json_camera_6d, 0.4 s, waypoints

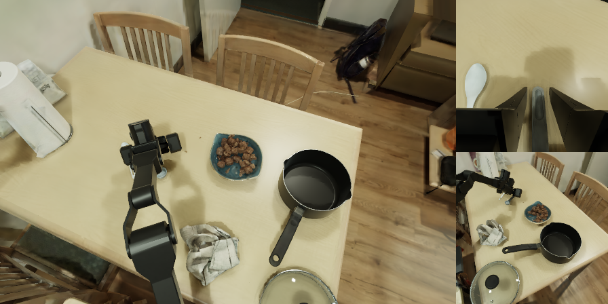R -264 -25 871, -23 -22 95, 95 -28 16, 29. Camera 765, 1 -51 -86
{"arm": {"position": [-0.264, -0.025, 0.871], "rotation": [-0.224, -0.935, -0.275, 0.947, -0.276, 0.164], "gripper": 0.029}}

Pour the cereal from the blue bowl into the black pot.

{"arm": {"position": [-0.256, -0.028, 0.850], "rotation": [-0.246, -0.933, -0.261, 0.946, -0.290, 0.147], "gripper": 0.030}}
